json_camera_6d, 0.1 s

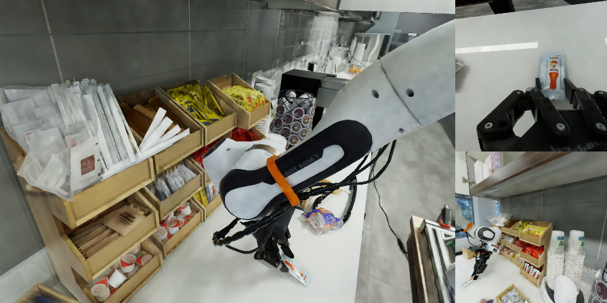R 147 275 632, 52 82 24, -50 52 -69, 39. Camera 557, 5 -88 -47
{"arm": {"position": [0.147, 0.275, 0.632], "rotation": [0.693, -0.241, -0.679, -0.497, 0.522, -0.693], "gripper": 0.039}}

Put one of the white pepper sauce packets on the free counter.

{"arm": {"position": [0.148, 0.273, 0.631], "rotation": [0.693, -0.238, -0.680, -0.500, 0.521, -0.692], "gripper": 0.000}}
